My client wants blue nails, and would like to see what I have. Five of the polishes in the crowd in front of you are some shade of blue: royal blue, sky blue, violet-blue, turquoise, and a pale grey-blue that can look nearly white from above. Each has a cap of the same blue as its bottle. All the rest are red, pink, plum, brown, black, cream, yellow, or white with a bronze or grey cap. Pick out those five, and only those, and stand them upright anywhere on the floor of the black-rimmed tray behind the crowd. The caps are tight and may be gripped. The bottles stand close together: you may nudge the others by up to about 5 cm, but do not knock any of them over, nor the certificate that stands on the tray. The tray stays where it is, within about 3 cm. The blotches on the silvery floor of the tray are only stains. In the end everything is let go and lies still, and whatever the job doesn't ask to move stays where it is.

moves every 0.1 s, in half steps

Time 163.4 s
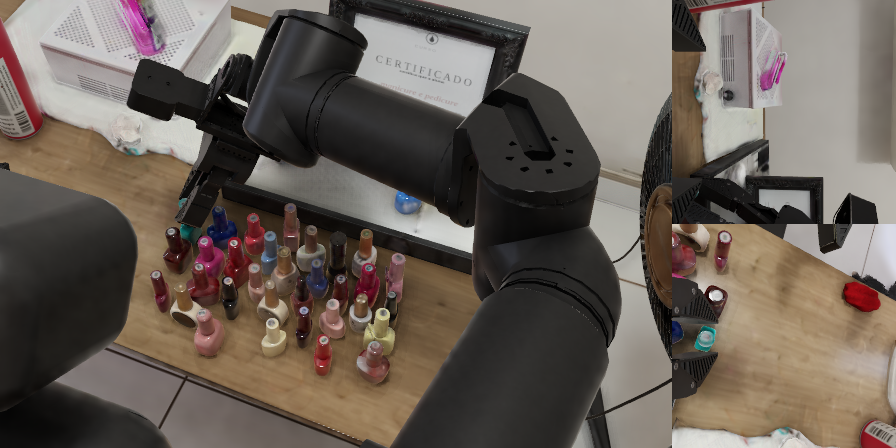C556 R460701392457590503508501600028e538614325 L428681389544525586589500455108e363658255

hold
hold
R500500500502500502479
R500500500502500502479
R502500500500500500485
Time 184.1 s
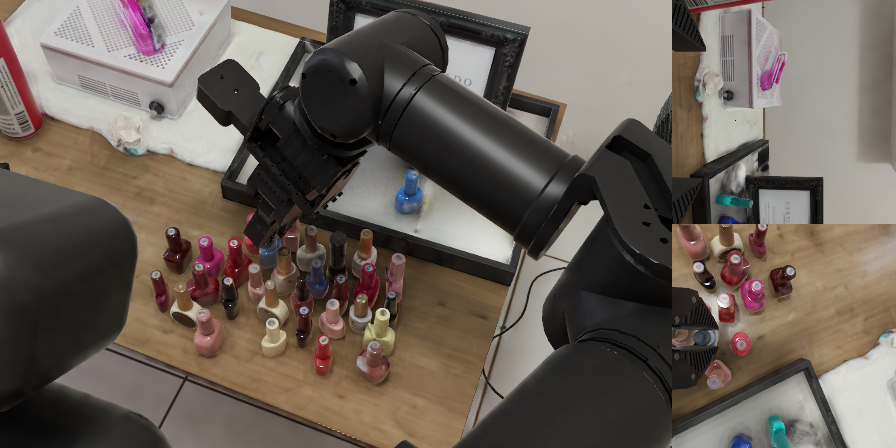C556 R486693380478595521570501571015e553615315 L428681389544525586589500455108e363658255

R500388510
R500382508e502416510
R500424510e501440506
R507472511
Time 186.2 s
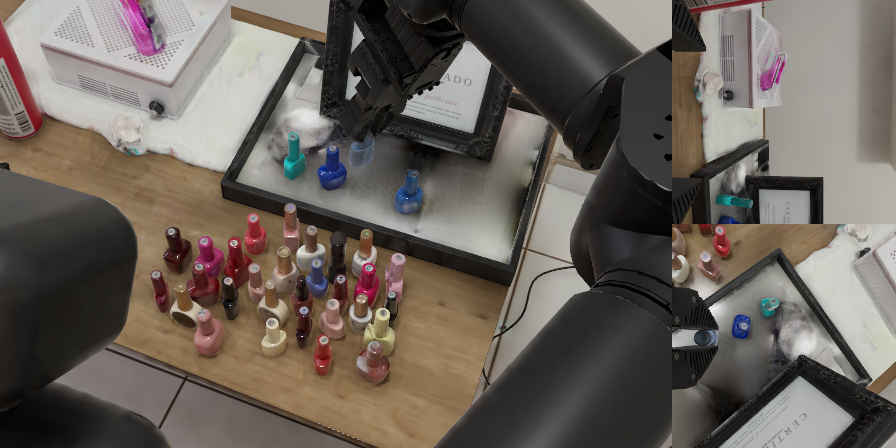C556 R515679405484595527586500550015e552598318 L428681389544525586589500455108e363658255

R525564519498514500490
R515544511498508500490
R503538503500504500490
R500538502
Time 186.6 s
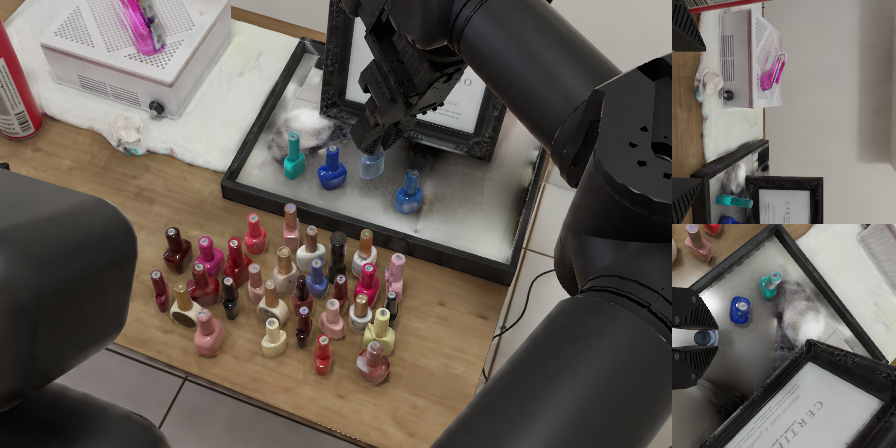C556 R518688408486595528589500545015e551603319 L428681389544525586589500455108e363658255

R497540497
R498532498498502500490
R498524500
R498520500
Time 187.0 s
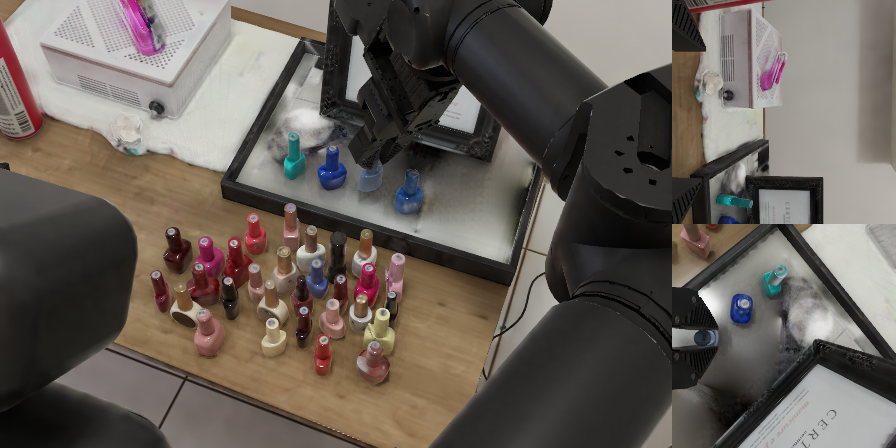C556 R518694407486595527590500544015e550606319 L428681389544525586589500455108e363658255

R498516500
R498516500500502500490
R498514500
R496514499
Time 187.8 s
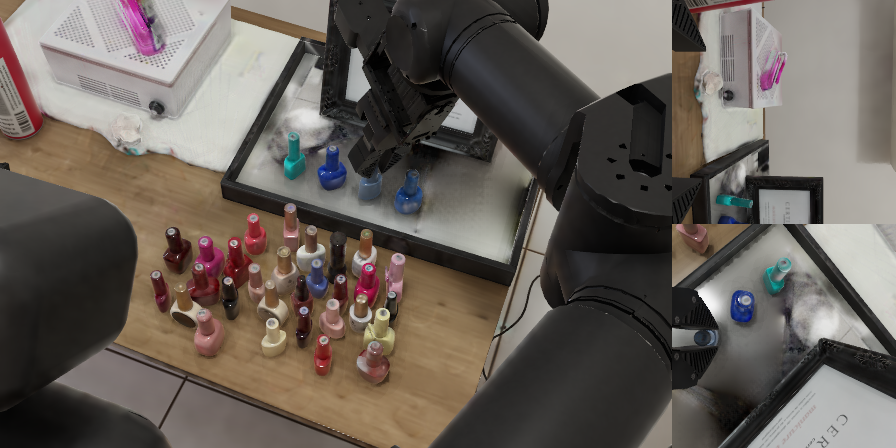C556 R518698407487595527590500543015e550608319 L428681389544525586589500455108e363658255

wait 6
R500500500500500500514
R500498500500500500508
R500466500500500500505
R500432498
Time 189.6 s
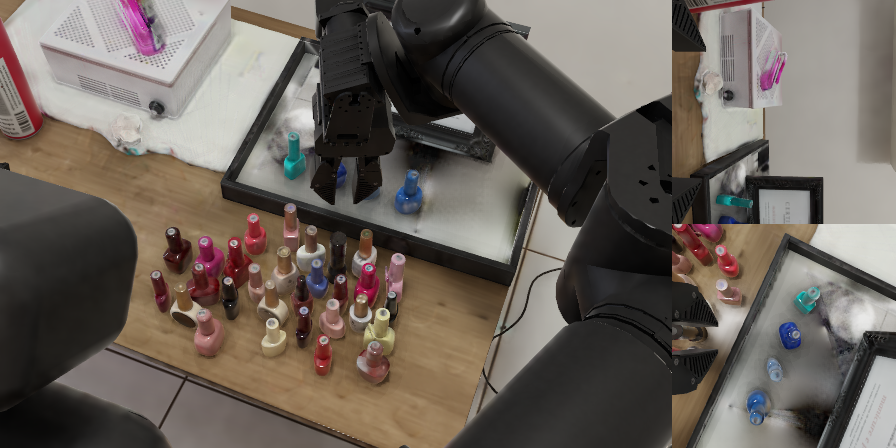C556 R508688388496599515600503506022e553610316 L428681389544525586589500455108e363658255

R485510460490518500500
R486510466492514500500
R485506462491520498500
R480508459490518500500
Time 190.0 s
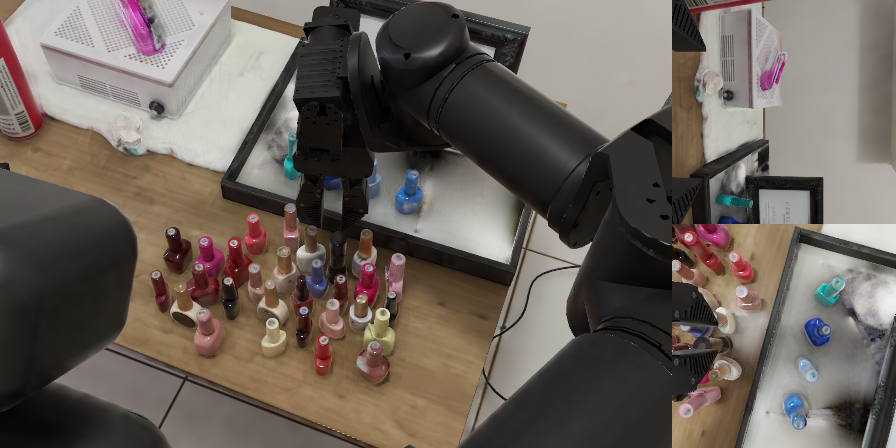C556 R504689379499600507599502489022e555612314 L428681389544525586589500455108e363658255

R490504476494508501500
R494504481496508499500
R493502479496510499500
R491504477494508501500e506484499
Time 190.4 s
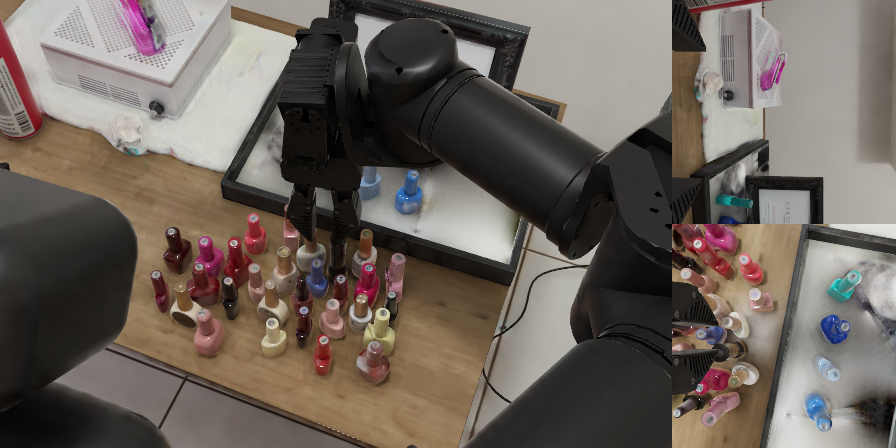C556 R502690375499600503598502482022e556613314 L428681389544525586589500455108e363658255

R494504483496508499500e504480499
R499498488497506497500
R495498487498504498500
R495500489498504500500
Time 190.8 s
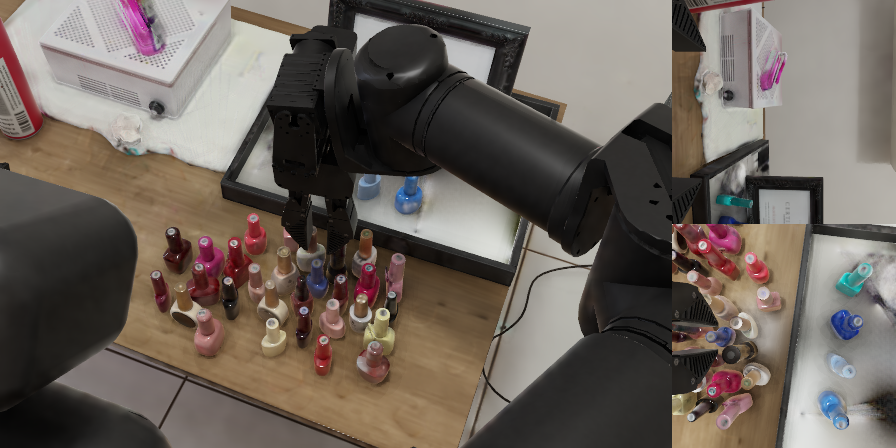C556 R501691373500600502597500478022e556611314 L428681389544525586589500455108e363658255

R497500486498504500500
R497502488498506500500e504484499
R498502492e500484502
R503496497
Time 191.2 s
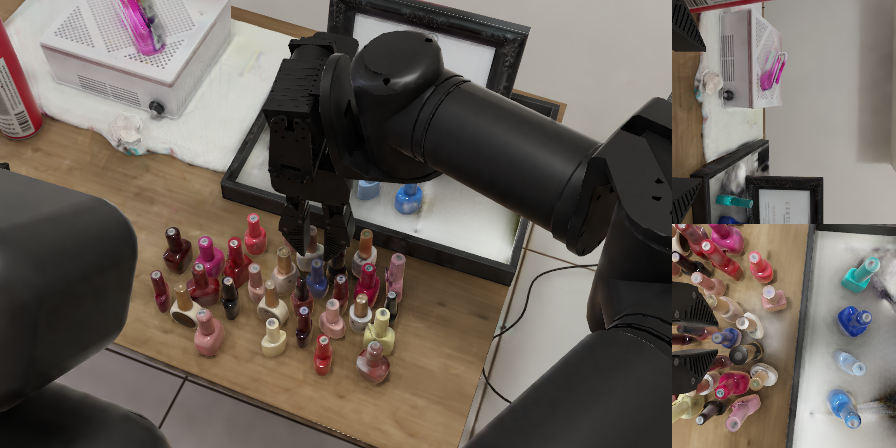C556 R500691371500600501597500475022e557609313 L428681389544525586589500455108e363658255

R502496500
hold
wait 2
R502516498
R500530498
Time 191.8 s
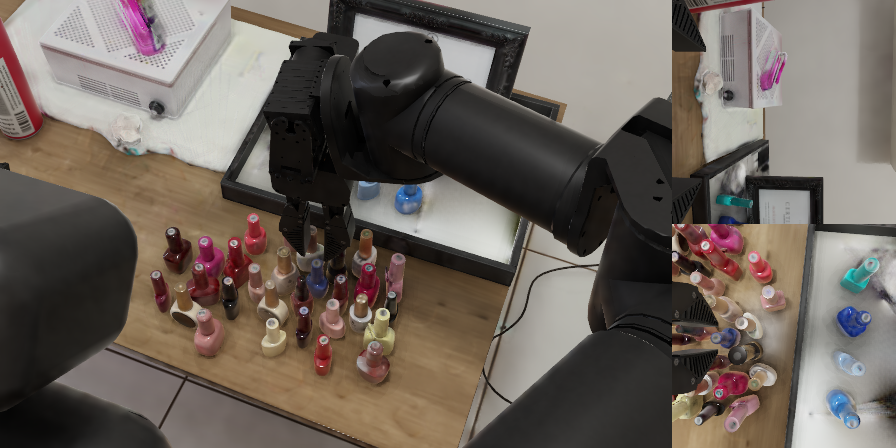C556 R501692371500600501597501475022e557610313 L428681389544525586589500455108e363658255

R502536498
R500528498
R498522498
R498518498
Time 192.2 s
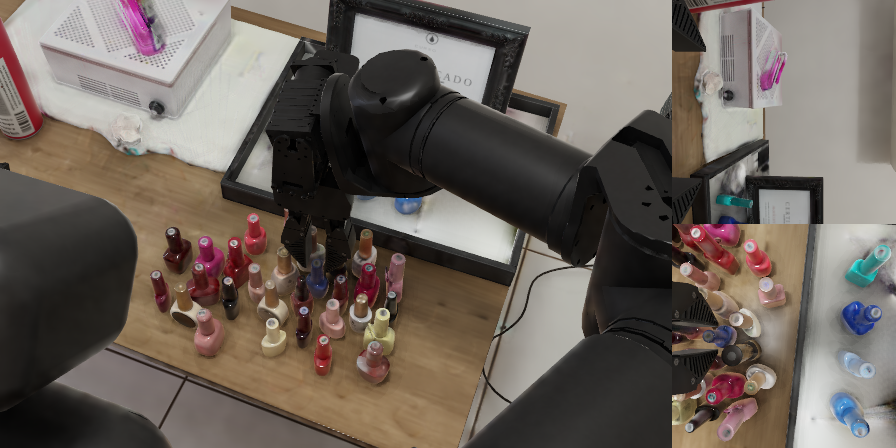C556 R501697371500600501597500475022e556612313 L428681389544525586589500455108e363658255

R498516500
R498514500
R498514498
R498514498
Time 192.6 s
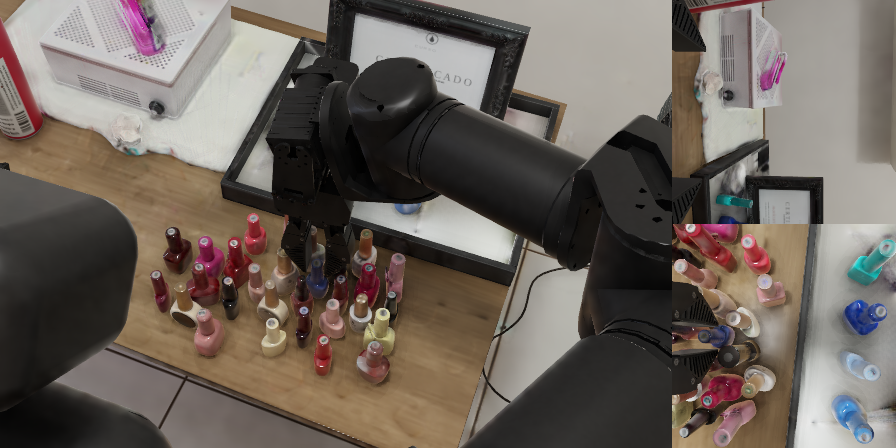C556 R501700371500600501597500475022e556613313 L428681389544525586589500455108e363658255

R498514500
R498508500
R498504500
hold
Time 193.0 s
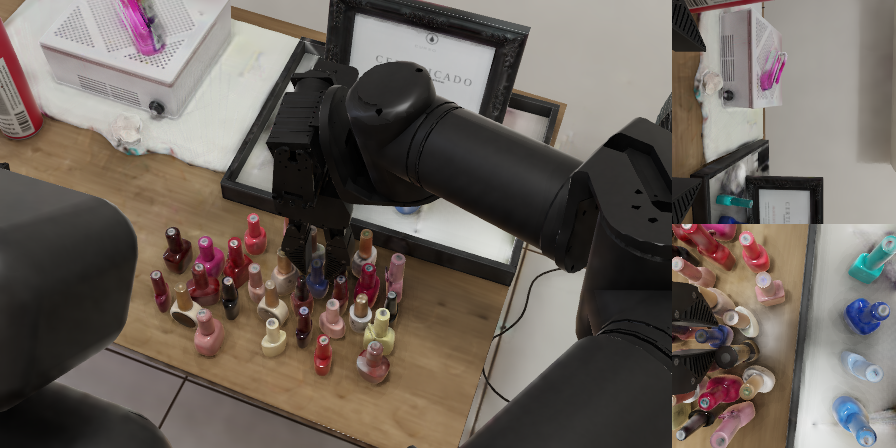C556 R501701371500600501597500475022e555613314 L428681389544525586589500455108e363658255

hold
R498502498498498500485
R498502498498498500485
R498500500500500500489
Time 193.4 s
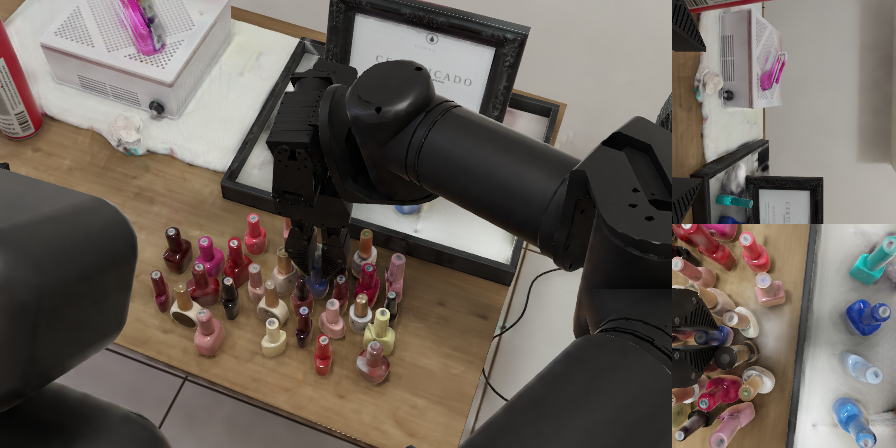C556 R501701371500600500597500475014e555614314 L428681389544525586589500455108e363658255

R500500500500500500494
R500500498500500500494
R500500498500500500494
R500484500
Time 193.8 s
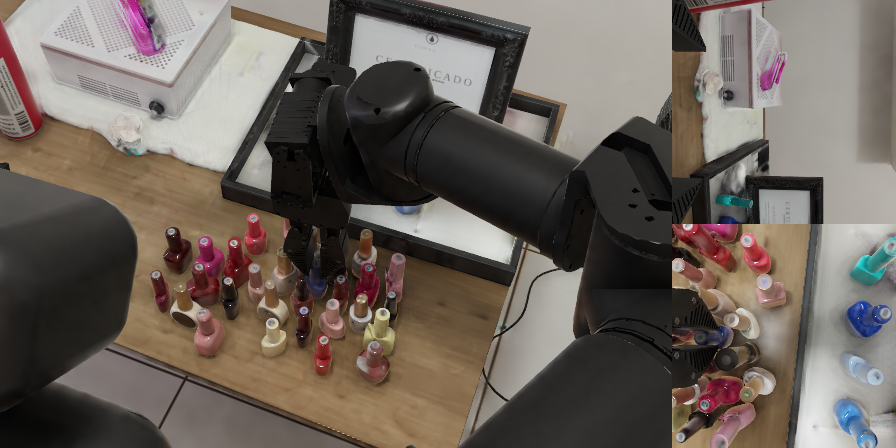C556 R500701371500600500597500475014e555613314 L428681389544525586589500455108e363658255

R502468500
R501432504
R501408504
R500388508
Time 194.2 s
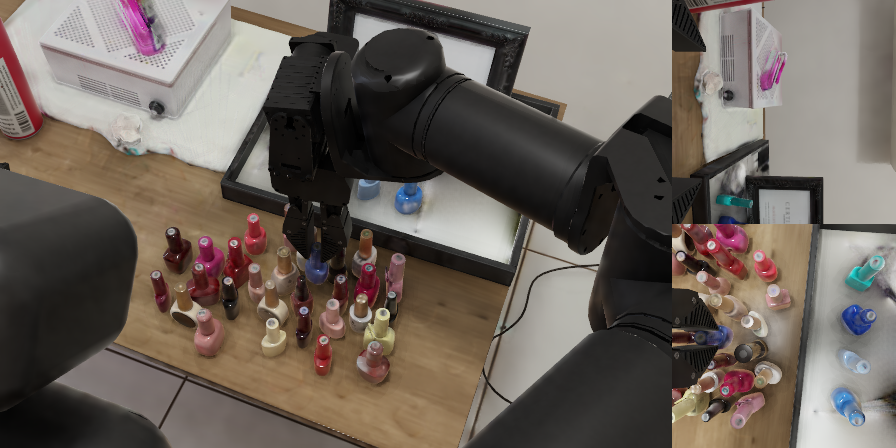C556 R501688370500600499597500475014e557608313 L428681389544525586589500455108e363658255

R499380506
R500424508
R500472508
hold
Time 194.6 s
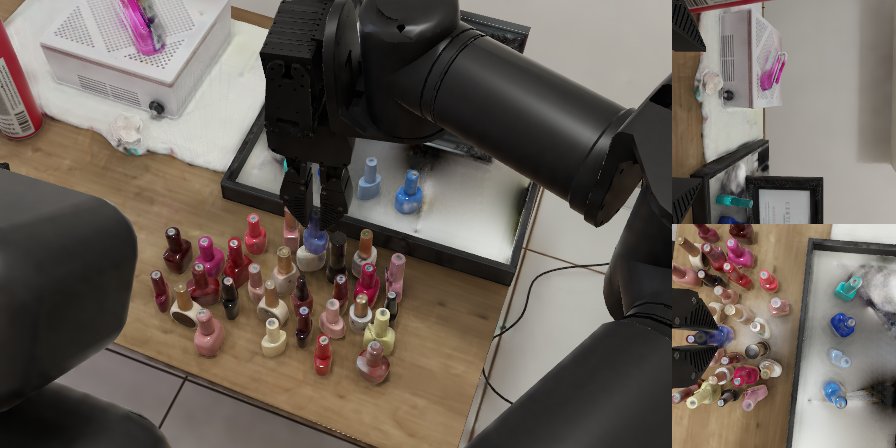C556 R500676371500600500597500475014e558602313 L428681389544525586589500455108e363658255

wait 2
R526498517500484500490
R552498531500470500490
R546498531502482500490
R544498531500480500490
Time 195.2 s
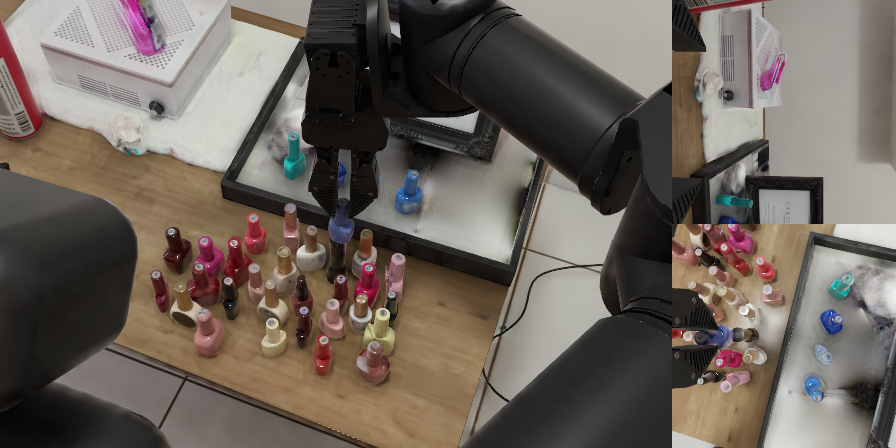C556 R508675375499600500600501492014e556601314 L428681389544525586589500455108e363658255

R551500535500468500490e472474523
R542498531502480498490e477472517
R548496530501480496490
R554498537500470500490
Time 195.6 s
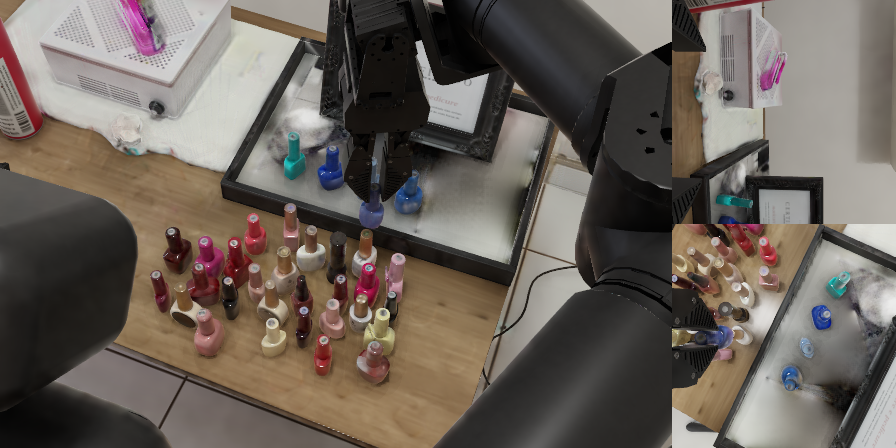C556 R519676381500600500599500512014e551598318 L428681389544525586589500455108e363658255

R542498531500482500490
R533498529500480502490
R545502535500470502490
R544492529500478500490
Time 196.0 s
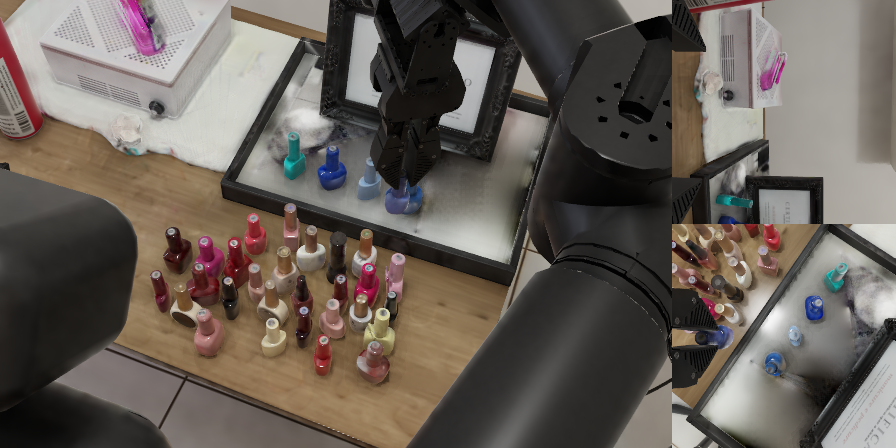C556 R525677387498600500597502526014e545596322 L428681389544525586589500455108e363658255

R559488536500470498490e479440505
R573490543501462496490e485442499
R562488537501466496490e489450498
R570502537499458496490e493462497
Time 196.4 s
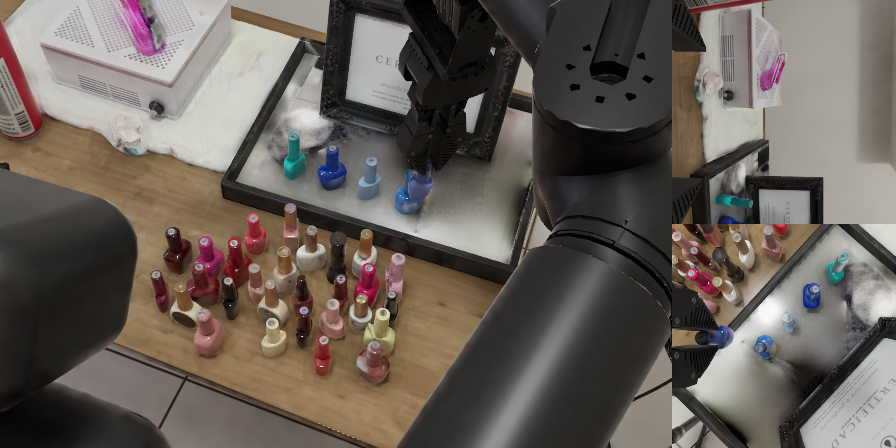C556 R533677392498600501591502540014e543589323 L428681389544525586589500455108e363658255

R574518538499452496490e499480496
R558520522499464494490
R538540506497472495490
R516554507500470498490
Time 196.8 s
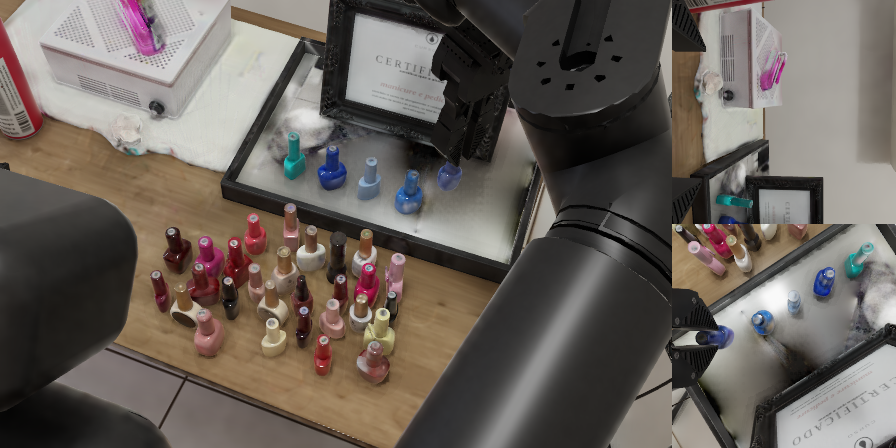C556 R542682398500600501578500562014e543588322 L428681389544525586589500455108e363658255

R512552499498478498490
R505544495498488500490
R502538502500494500490
R502536498500496500490
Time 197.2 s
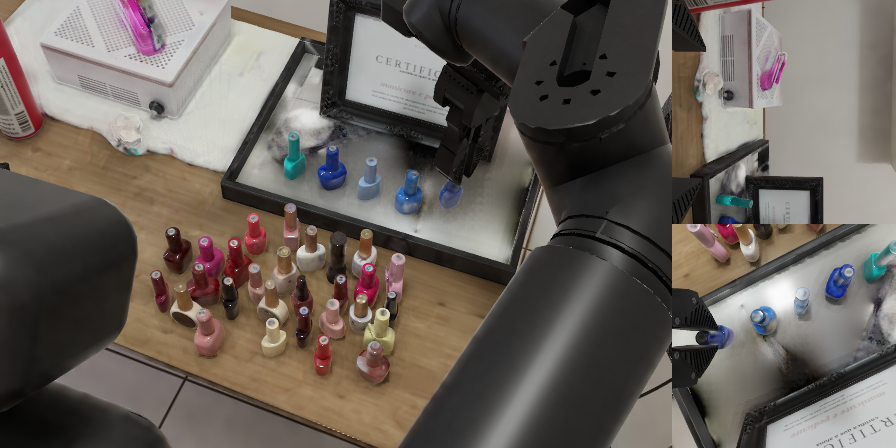C556 R543691398500600500573500569014e544592322 L428681389544525586589500455108e363658255

R500528498500496500490
R500522498
R500520500500496500490e504522499
R502516500e504522499
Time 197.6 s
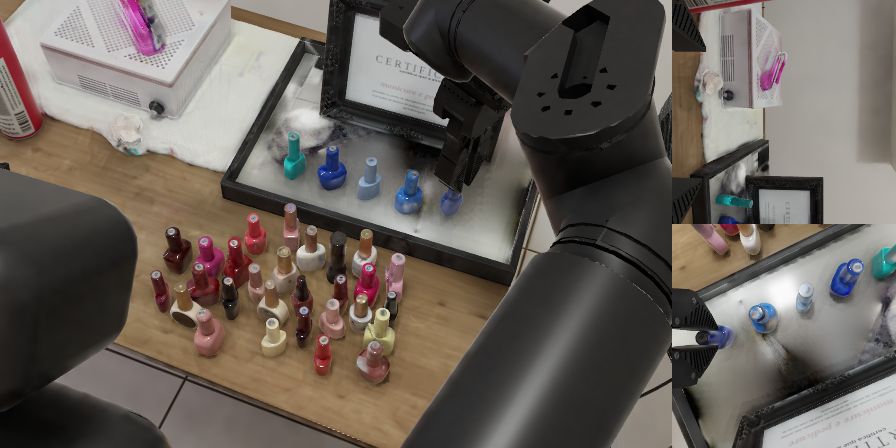C556 R544695398500600501571499570014e545595322 L428681389544525586589500455108e363658255

R495516497
R496514499
R498514500500498500490
R498510502
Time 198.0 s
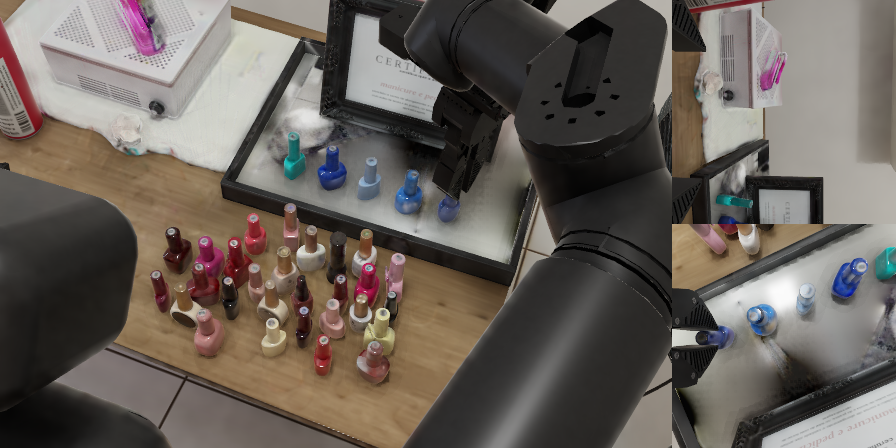C556 R544697397500600500571500571014e545597322 L428681389544525586589500455108e363658255

R498506502
R498504502
hold
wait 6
R500498500500498500522
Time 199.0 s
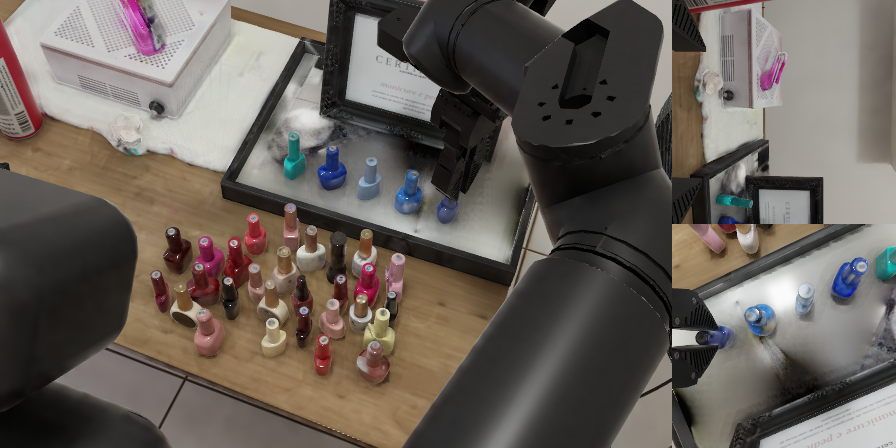C556 R543698398500600500570500571015e545597322 L428681389544525586589500455108e363658255

R500498500500498500522
R500482500498500500518
R500468500500500500508
R503436503
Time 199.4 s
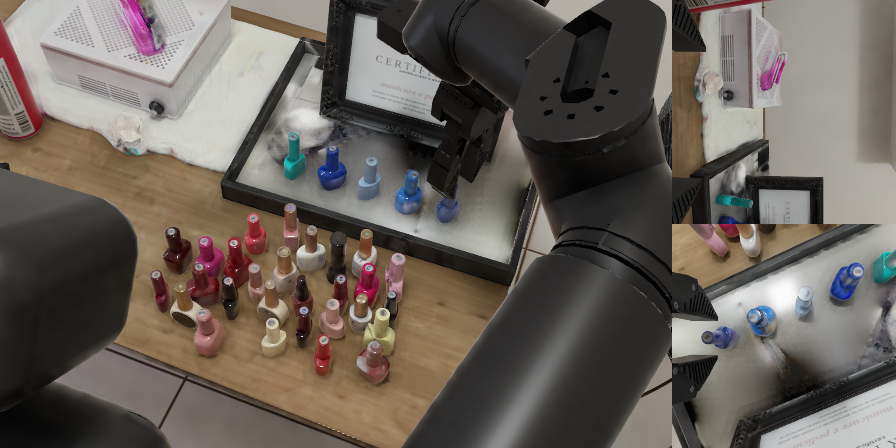C556 R543694397500600500570500572034e545594322 L428681389544525586589500455108e363658255

R500412500
R503402503
R502406502
R504446501
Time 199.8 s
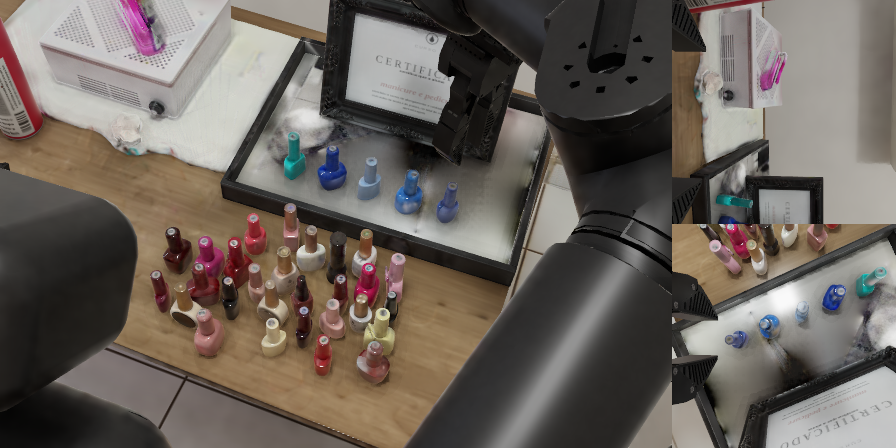C556 R543677398500600500570500572034e546585320 L428681389544525586589500455108e363658255

R505480503e503500497
Re504510499
R495502497
R497502497
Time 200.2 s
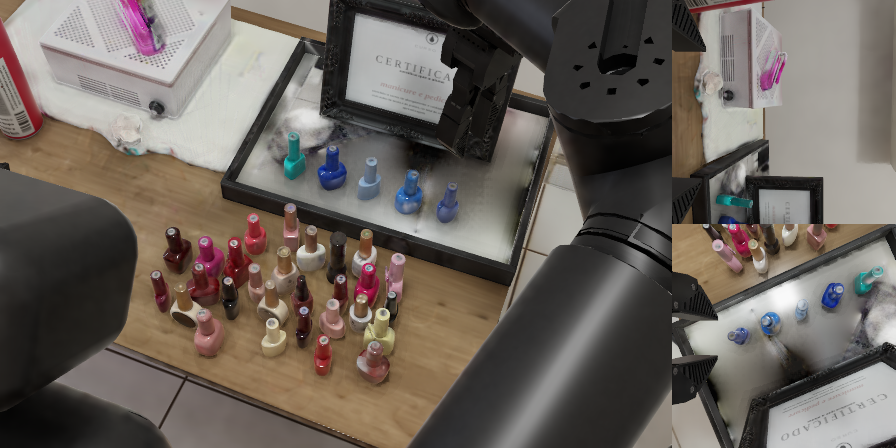C556 R543675398500600501570500572034e547585320 L428681389544525586589500455108e363658255

hold
hold
hold
hold
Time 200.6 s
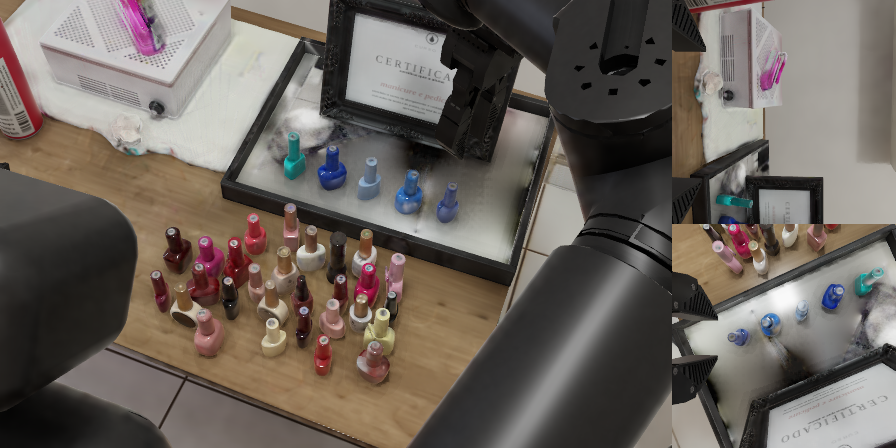C556 R543675398500600500570500572034e547585320 L428681389544525586589500455108e363658255

hold
hold
hold
hold
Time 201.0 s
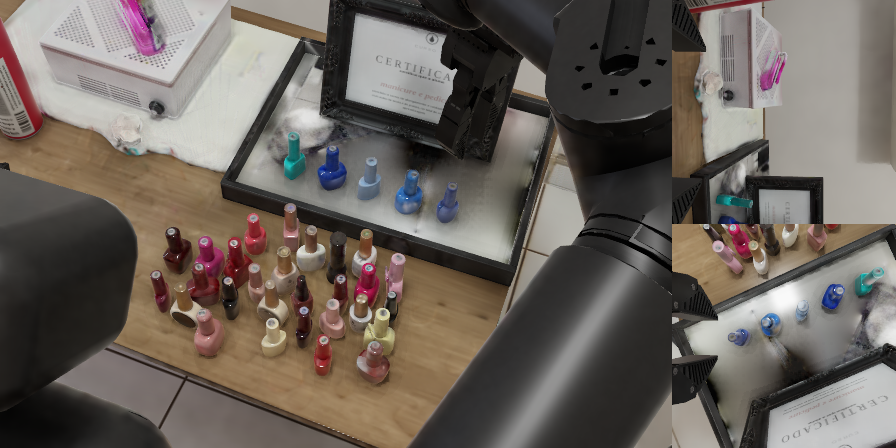C556 R543675397500600500570500572034e547585320 L428681389544525586589500455108e363658255

hold
hold
hold
hold
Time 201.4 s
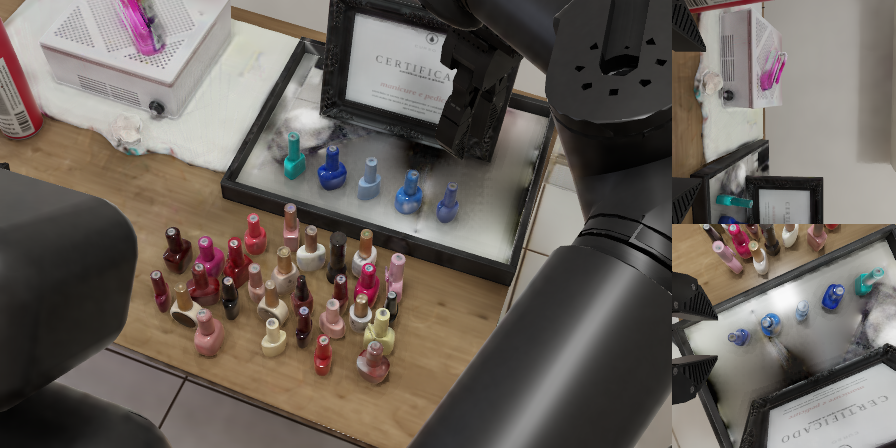C556 R543675397500600500570500572034e547585320 L428681389544525586589500455108e363658255

done
